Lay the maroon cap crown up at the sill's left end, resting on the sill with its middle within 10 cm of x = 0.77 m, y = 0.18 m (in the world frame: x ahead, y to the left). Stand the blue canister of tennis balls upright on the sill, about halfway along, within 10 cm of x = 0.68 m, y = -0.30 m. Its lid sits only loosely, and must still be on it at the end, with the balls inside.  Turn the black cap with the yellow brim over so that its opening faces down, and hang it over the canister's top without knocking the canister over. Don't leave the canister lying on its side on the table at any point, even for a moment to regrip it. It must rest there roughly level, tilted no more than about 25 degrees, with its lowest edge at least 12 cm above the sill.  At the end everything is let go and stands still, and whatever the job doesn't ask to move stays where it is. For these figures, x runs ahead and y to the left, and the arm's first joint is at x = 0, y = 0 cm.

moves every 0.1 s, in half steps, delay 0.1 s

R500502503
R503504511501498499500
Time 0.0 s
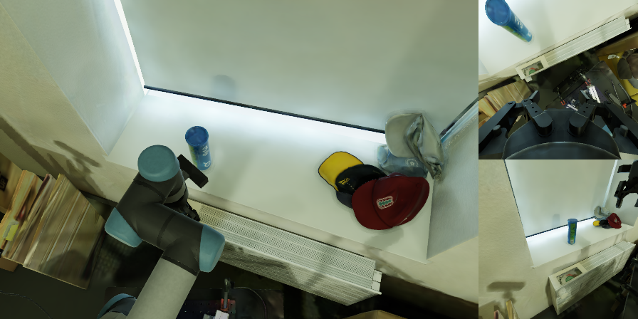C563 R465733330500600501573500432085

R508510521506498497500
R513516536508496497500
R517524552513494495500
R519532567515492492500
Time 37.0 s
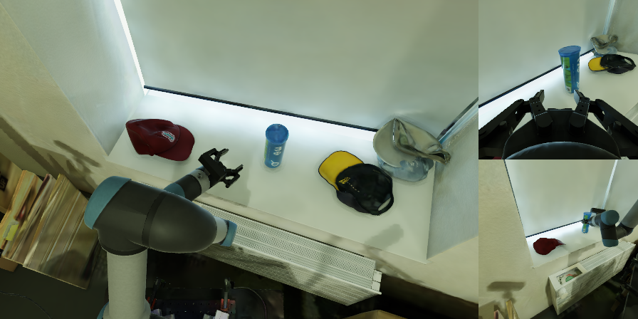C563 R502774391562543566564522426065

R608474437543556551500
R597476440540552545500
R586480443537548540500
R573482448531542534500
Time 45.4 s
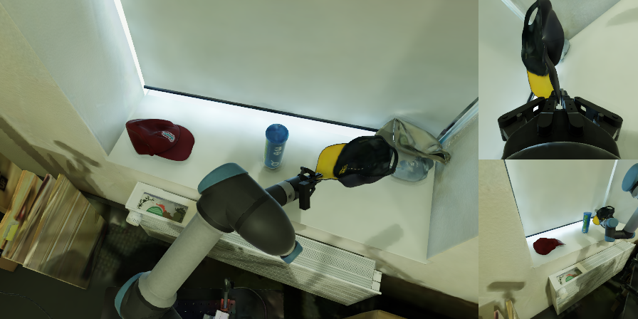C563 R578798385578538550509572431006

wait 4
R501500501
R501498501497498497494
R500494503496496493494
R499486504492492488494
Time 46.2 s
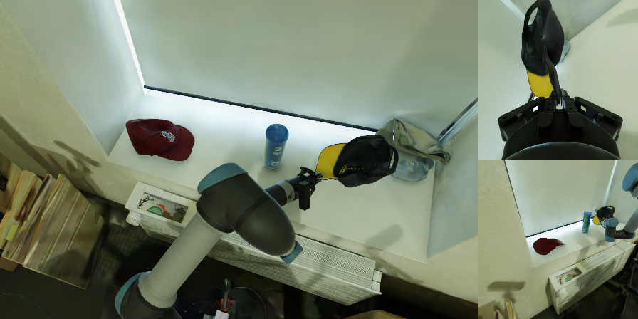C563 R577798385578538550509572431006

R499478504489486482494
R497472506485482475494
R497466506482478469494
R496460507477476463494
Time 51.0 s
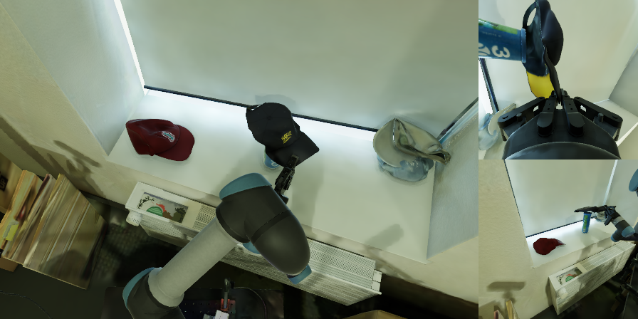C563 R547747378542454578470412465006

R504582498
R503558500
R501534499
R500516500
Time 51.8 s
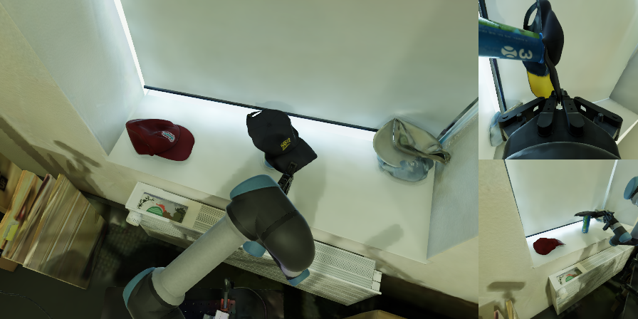C563 R548758377542453577470412463006

R500498500501500501540
R500498500501500501540
R500498500501500501540
R499498501500498500540
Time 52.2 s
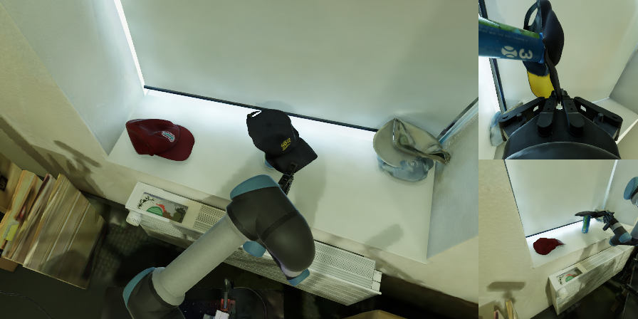C563 R548759377543453577470412463006

R499498501500498500540
R499498501500498500534
R499498501500500500519
R500498500500500500519
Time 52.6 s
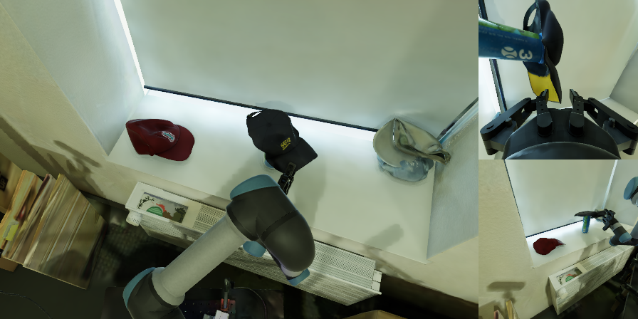C563 R548759377542453577470412463050

R500498500500500500512
R500502492493500502500
R495514470478498506500
R482528443459494514500
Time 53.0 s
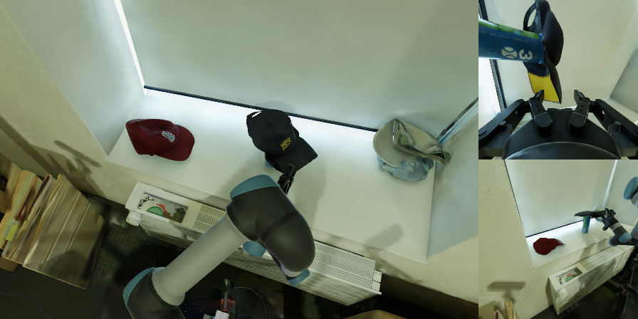C563 R548759378542453578471412463065

R465538418447488522500
R446540406444484527500
R443532414453484527500
R453520437467488521500
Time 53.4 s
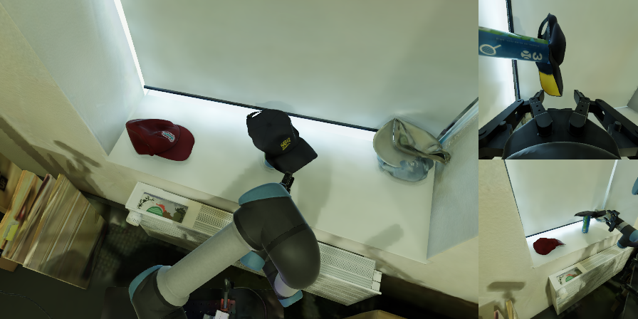C563 R546762371542470586477405478065

R469510460482494513500
R482504478490496507500
R492502488
R497500494
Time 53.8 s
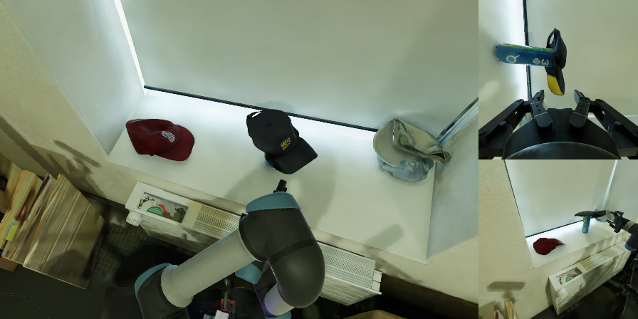C563 R540765364540485591486401490065

R498500496
hold
hold
hold
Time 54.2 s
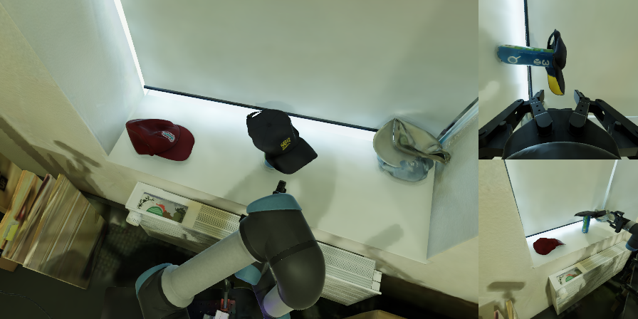C563 R540765363539486591487401491065

hold
hold
hold
hold
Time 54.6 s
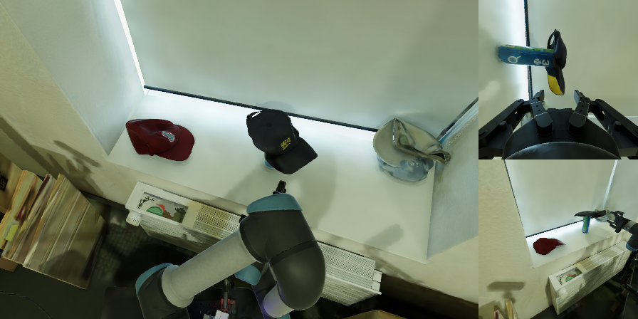C563 R540765363539486591487401491065

hold
hold
hold
hold
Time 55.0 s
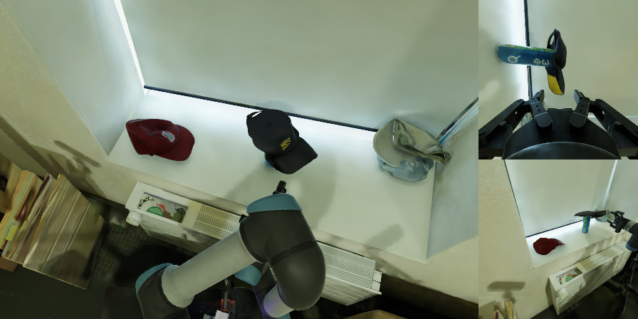C563 R540765363540486591487401491065

hold
hold
hold
hold
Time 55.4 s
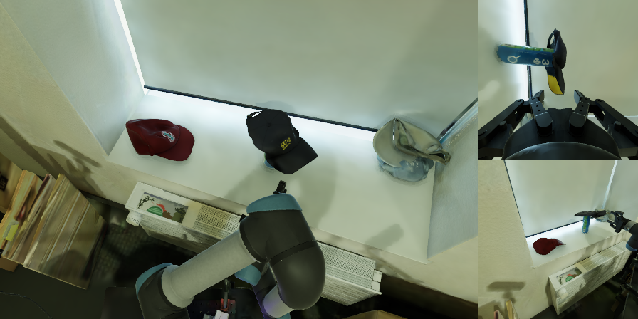C563 R540764363540486591487401491065

done
